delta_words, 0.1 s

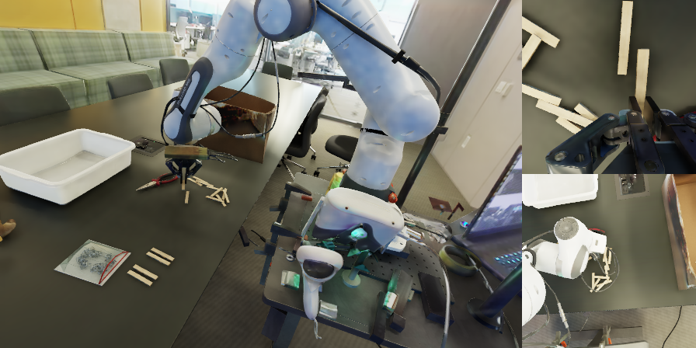R -209 563 825, -2 100 -1, -98 -2 -22, 9. Camera 599, 8 51 86, 99 -16 0

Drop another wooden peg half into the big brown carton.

R right 10 up 20 near 3 tipright 1 close 9
